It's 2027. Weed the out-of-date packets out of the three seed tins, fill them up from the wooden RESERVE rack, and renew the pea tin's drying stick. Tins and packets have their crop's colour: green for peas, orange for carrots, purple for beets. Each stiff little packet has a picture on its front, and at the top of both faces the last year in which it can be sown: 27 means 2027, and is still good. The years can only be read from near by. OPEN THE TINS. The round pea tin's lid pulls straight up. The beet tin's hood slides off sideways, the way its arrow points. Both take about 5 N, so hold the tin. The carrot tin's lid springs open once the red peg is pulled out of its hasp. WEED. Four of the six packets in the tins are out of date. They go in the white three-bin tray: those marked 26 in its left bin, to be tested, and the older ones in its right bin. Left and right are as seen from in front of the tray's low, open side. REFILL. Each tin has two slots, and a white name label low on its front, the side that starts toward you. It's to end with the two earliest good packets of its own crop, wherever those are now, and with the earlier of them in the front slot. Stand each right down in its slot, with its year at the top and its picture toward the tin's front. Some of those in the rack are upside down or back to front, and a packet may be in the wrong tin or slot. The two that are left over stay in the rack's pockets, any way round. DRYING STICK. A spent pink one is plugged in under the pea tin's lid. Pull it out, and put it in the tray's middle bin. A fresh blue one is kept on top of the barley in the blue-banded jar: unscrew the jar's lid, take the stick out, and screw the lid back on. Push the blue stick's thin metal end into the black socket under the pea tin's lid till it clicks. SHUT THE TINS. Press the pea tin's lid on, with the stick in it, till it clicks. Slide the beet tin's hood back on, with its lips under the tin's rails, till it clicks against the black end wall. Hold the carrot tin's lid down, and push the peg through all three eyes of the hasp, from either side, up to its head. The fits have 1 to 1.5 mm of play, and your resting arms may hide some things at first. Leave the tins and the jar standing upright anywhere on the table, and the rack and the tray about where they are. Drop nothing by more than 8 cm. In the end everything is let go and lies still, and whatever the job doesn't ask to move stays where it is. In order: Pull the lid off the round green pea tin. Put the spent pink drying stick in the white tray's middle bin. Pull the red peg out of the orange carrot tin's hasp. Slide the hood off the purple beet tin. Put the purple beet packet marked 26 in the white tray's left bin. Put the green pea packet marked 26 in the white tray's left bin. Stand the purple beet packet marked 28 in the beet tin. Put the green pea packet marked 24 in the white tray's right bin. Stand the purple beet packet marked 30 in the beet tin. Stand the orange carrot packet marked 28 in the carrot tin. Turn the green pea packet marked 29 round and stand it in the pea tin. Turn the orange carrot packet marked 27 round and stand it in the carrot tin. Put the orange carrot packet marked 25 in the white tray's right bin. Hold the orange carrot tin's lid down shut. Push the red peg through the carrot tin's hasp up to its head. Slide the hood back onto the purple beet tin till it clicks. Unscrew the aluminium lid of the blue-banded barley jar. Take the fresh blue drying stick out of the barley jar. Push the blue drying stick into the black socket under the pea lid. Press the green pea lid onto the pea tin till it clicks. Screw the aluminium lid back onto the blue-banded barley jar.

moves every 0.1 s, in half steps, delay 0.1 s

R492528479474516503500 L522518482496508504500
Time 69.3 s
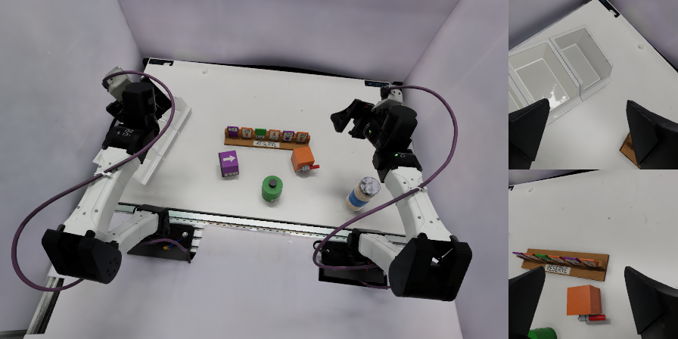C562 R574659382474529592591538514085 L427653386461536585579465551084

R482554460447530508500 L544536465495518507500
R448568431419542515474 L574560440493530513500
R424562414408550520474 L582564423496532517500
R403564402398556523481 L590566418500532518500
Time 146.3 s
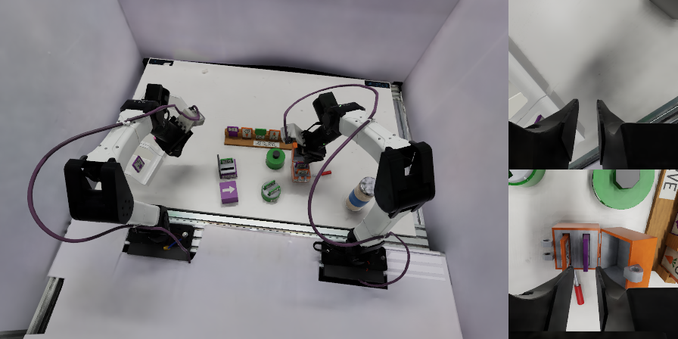C562 R548698366452588499495499600023 L451693368530593519556499417021

R492506501495502509500 L662488511506560499500
R494504503497502506500 L665480522512560497500
R496502500 L642482527513550495500
L617488526513540495500
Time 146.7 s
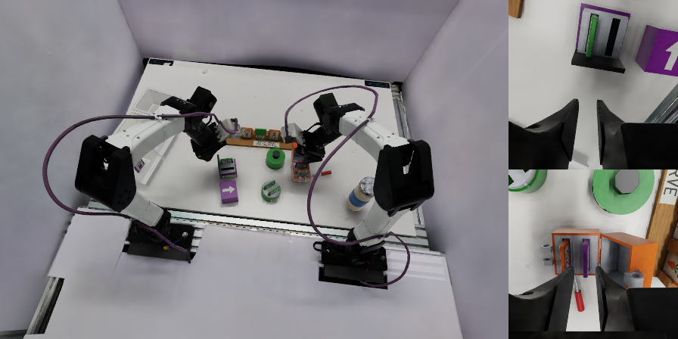C562 R547699366448586497495500600023 L476694367535594507525498403021

L571512521510522495500
L538528516508512497500
L518520516508506497500
L509514509506504497500
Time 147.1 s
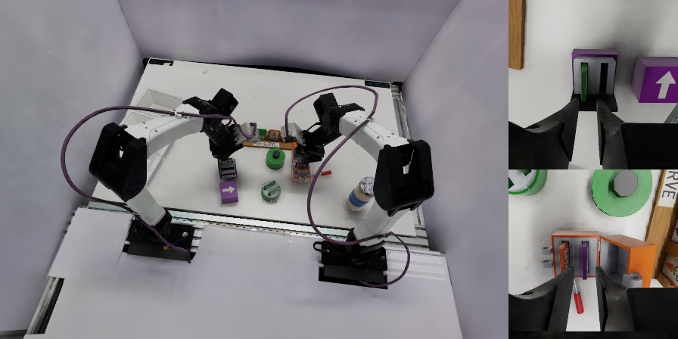C562 R546699366448585497495500600023 L484698368536593506517500401021

L507506505
L507500505
L504500502
hold
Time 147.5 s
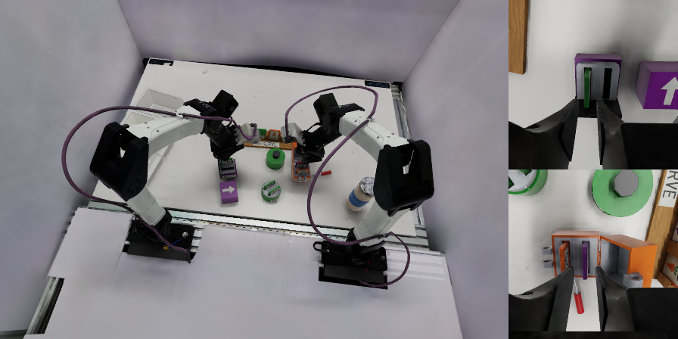C562 R546699366448585497495500600023 L485699369537593507517501401021

hold
hold
hold
hold
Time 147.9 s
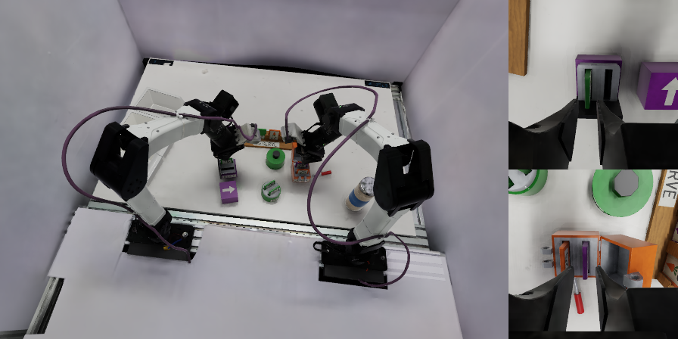C562 R546699366448585497495500600023 L485698369537592507515502401021

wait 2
R502518502 L500518504
R503536506504500500500 L501538508502500500500
R502546504502500500500 L499548506
R500546504 L496546504500498500500
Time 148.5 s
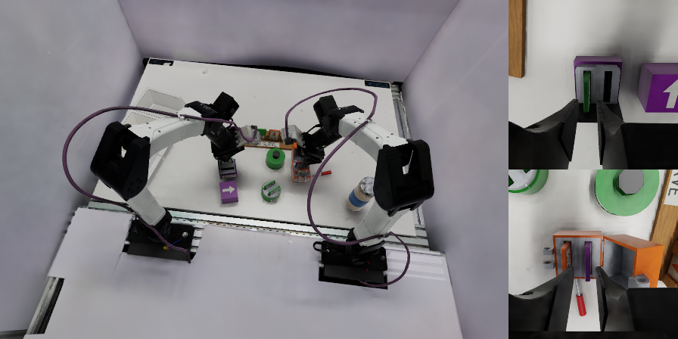C562 R547702365448585496496502600023 L484703368537593506515501401021

R499528510 L499524508
R497520512 L503508514
R497510512 L503500512502498498478
R497508510 L503500508502498500478
